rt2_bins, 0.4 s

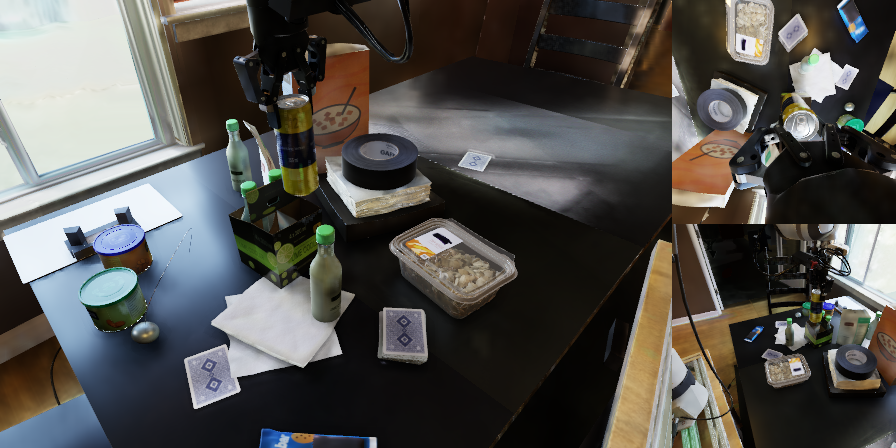R 611 61 292, -4 -3 -100, 15 99 -3, 56. Camera 201 498 531, 49 -64 -59, -80 -59 -2

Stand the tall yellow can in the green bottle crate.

0 129 121 127 129 129 128 211
